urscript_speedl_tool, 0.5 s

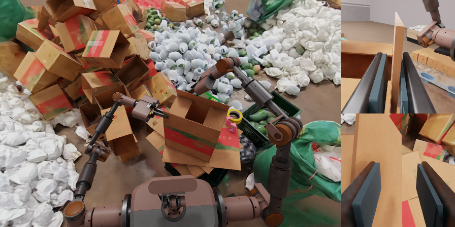R 110 799 702, -52 82 23, 40 0 92, 26. L -28 827 556, 91 1 -41, -41 -7 -91, 8. Camera 1940, -1 83 57, 100 1 0

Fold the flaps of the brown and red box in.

speedl(in_tool([-0.010, -0.044, 0.010, 0.00, 0.00, 0.00]), a=5) # right
rq_move(170) # right
speedl(in_tool([-0.008, -0.050, -0.001, 0.01, 0.00, -0.70]), a=5) # left
rq_move(232) # left
